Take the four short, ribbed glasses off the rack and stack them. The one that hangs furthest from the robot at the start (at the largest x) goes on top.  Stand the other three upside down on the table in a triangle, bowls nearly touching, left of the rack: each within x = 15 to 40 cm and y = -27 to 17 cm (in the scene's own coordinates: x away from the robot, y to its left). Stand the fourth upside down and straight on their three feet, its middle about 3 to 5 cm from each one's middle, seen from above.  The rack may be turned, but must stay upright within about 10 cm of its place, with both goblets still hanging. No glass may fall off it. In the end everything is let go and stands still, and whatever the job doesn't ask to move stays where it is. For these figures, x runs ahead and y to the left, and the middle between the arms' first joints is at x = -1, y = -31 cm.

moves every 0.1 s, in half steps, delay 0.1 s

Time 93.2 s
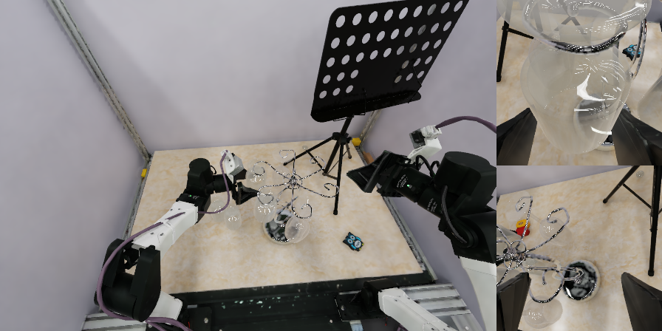C551 R573615338466531589589540521086 L506654354596507526526497404069

hold
hold
hold
hold
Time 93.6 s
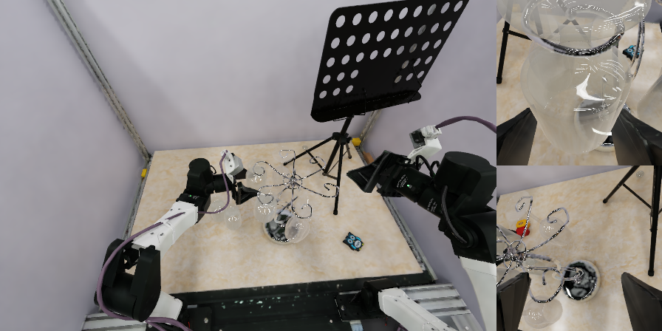C551 R573615338466531589589540521086 L506654354596507526526498403069

L506506506498500498490
L509508513496502496490
L505506512498502498490
L499508510496500500490
L497512510494500502490
L497512510494500502490
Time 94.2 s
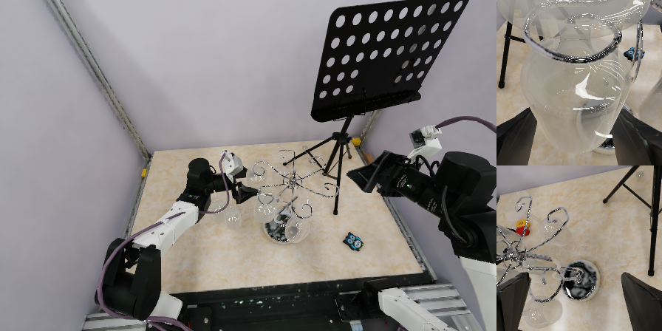C551 R573615338466531589589540521086 L506653354597505525525500403069

L497512510492500501490
L499512510492498501490
L499512510492498501490
L499512512492498501490
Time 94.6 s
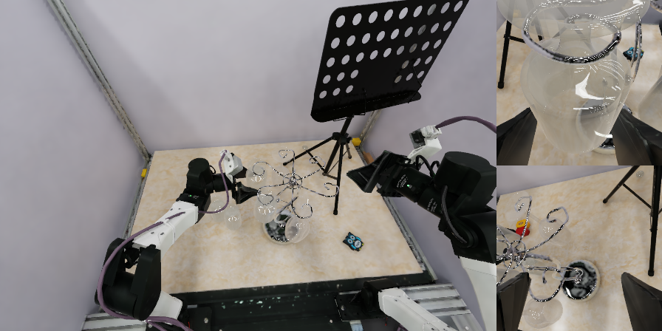C551 R573615338466531589589540521086 L506652354597505525525500403069

L503516516490498503490
L509520519486498503490
L513524515484498505490
L513522511486496505490
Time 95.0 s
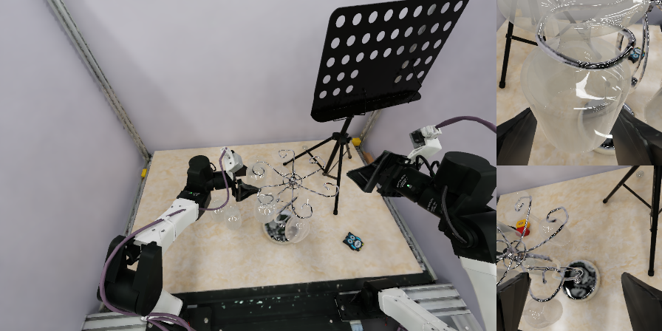C551 R573615338466531589589540521086 L506652356597506525525499403069

L515520509488496503490
L518514507494496504490
L520510507498494504490
L518510505500494504490
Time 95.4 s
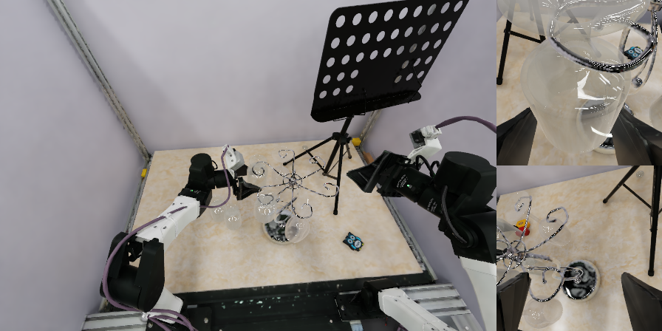C551 R573615338466531589589540521086 L507653358596508525526496403069

L514510505500494502490
L510510503
L508510503
L508510501
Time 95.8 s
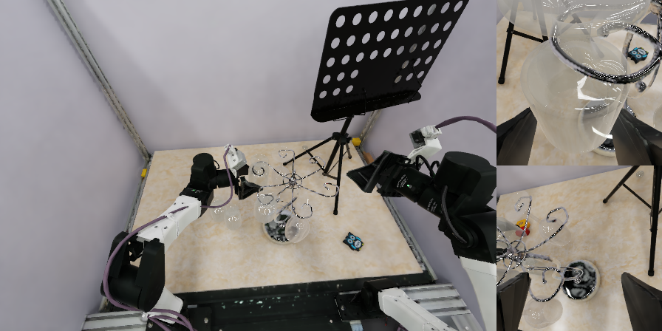C551 R573615338466531589589540521086 L508653358596508527527496404069

L508510501
L508510501
L506510500
L502508500
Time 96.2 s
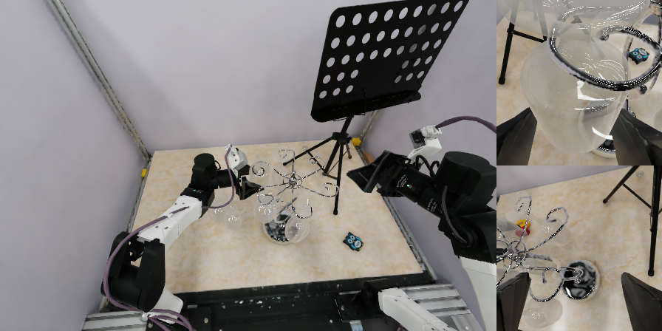C551 R573615338466531589589540521086 L509653358596508528528496404069

L500508500
L498508500
L498508500
L498506500
L500506498
L500506498
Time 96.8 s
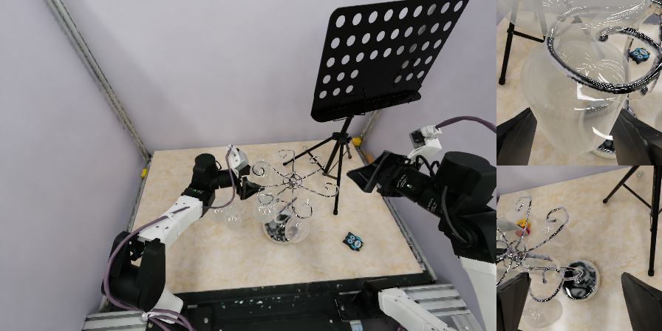C551 R573615338466531589589540521086 L509654358596508528528497404069

L500506498
L498506498
L500504498
hold
hold
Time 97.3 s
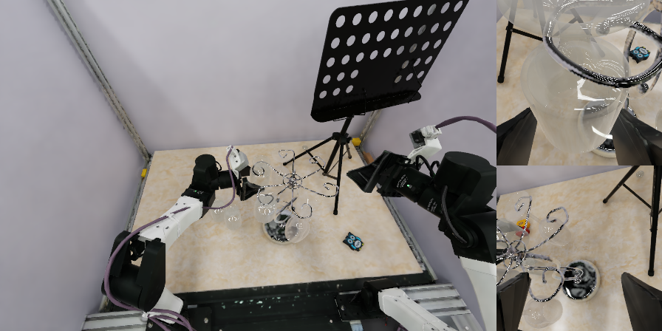C551 R573615338466531589589540521086 L509655358596509528528496404069

hold
L512494499
L520492495498498498490
L524492496
L521496492496502498490
L513500491494502500490
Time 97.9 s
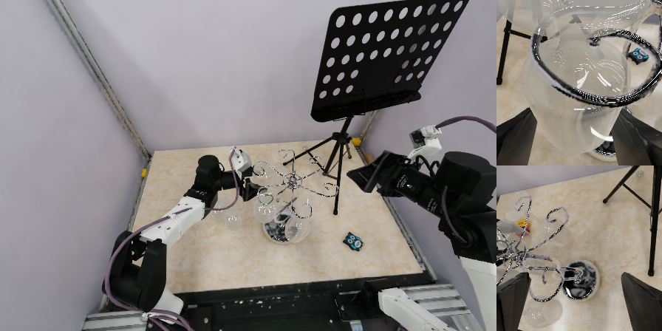C551 R573615338466531589589540521086 L512655357596509528528496404069

L509506491492504499490
L507506490492504499490
L509506489492506499490
L511504487494506500490
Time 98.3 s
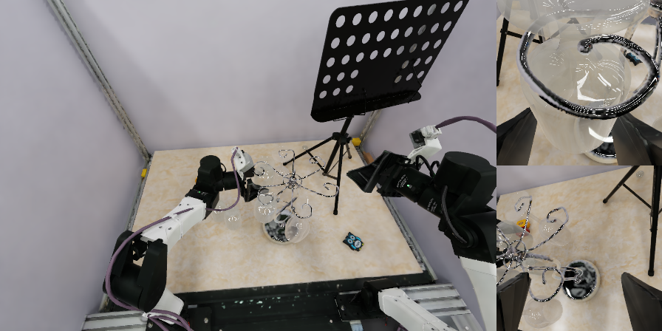C551 R573615338466531589589540521086 L513655357596509527528496404069

L509502491500504498490
L504496494508502497490
L502496496508500497490
L500492498506500498490
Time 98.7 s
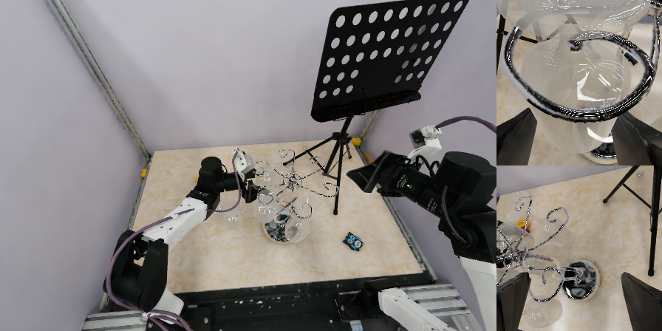C551 R573615338466531589589540521086 L513656356596509526527496404069

L502488500
L502488498
L502488498
L502488498
L502488498
L502488498
L500488498
L500490500
L500490500
L500490500
L500490500
L510486495502502496490
L521480492502502494490
L515478487508500499490
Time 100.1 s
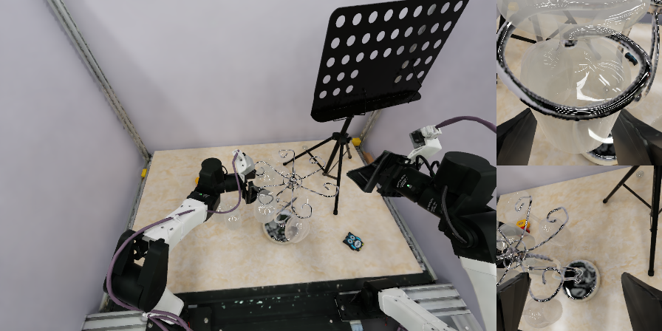C551 R573615338466531589589540521086 L514656356596508526526497404069

L501478488512496503490
L486480497516496503490
L480482505520498501490
L484492505516498501490
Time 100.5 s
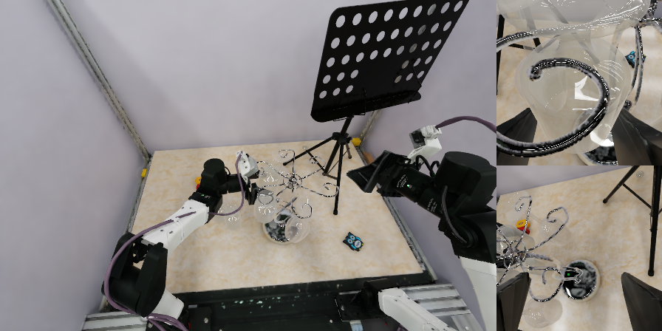C551 R573615338466531589589540521086 L516652354596506526525504403069

L485502507508498501490
L488504503
L490504501
L490504501
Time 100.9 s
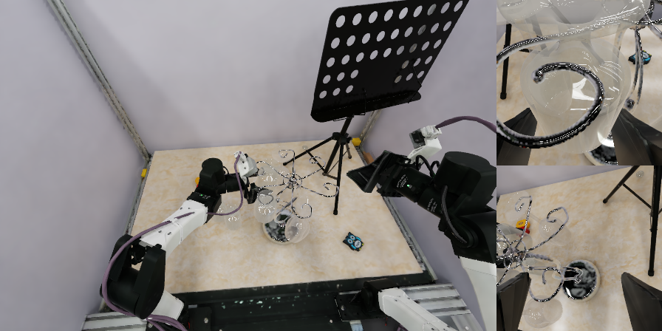C551 R573615338466531589589540521086 L515652355596506526526506404069

L490506501
L481516491508496505490
L474526478513492509490
L476526474517494511490
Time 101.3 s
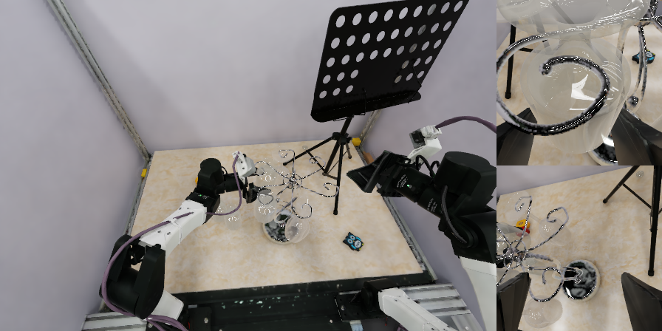C551 R573615338466531589589540521086 L514653355596506528527509404069

L479514484519496511490
L486496495515498509490
L488496497509500509490
L483500491497502512490
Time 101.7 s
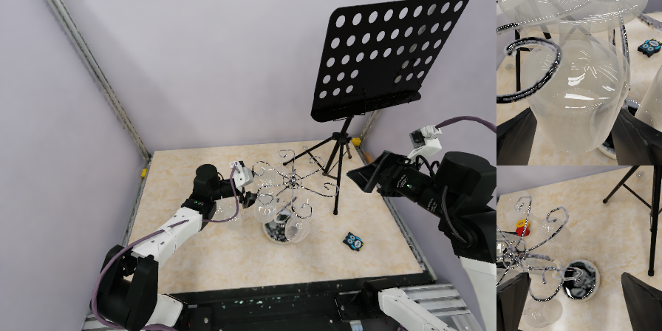C551 R573615338466531589589540521086 L511652352596506528527520406069

L479500484491502515490
L473496480487504515490
L471490480487506513490
L471490480487510511490
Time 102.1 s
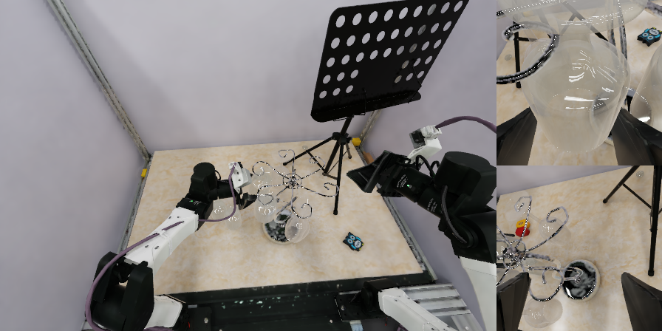C551 R573615338466531589589540521086 L507653351595513528525520405069

L471494480485510507490
L475502482482508503490
L477508482478506498490
L479502482477506492490
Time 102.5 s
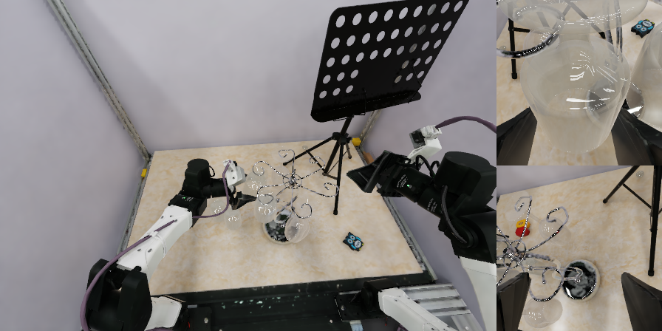C551 R573615338466531589589540521086 L503653350595516526524517404069

L479496484475508488490
L473498486471506486490
L467500486469502486490
L455506479475500486490
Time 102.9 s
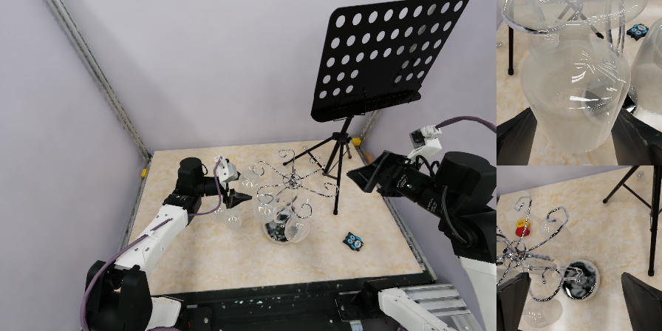C551 R573615338466531589589540521086 L498652350596514526525510404069

L448512470481500487490
L441524462489498487490
L439534457497496490490
L455532461497498492490
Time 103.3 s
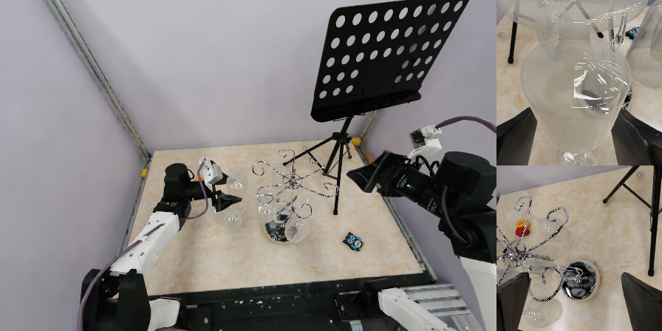C551 R573615338466531589589540521086 L489654348595510530530503405069

L456540465496498494490
L454544467498496494490
L446558466496492496490
L445568464494488496490
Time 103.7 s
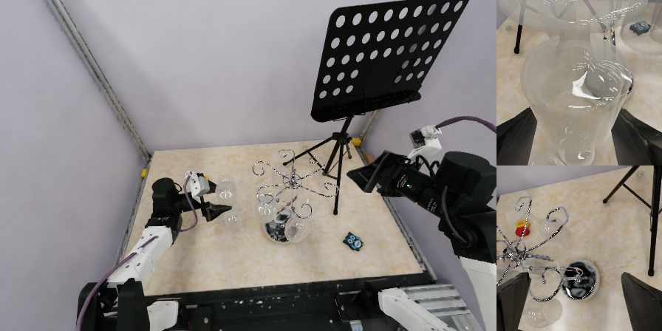C551 R573615338466531589589540521086 L480660344593507535535505406069

L446566466496486496490
L448568466496486496490
L454574471496484496490
L458578477494484498490
